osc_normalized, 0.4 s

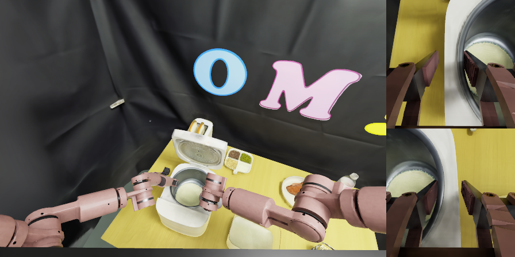R 443 -94 141, 48 -14 -86, -35 -94 -4, 36. L 523 109 139, 47 -20 -86, -36 -93 3, 38. Base. Camera 60 -1 975, 70 0 -71, 1 -100 0

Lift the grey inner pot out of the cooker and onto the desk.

[-0.003, 0.010, -0.003, 0.000, 0.000, 0.000, 0.22, 0.000, -0.003, -0.001, 0.000, 0.000, 0.000, 0.22, 0.000, 0.000, -0.010]
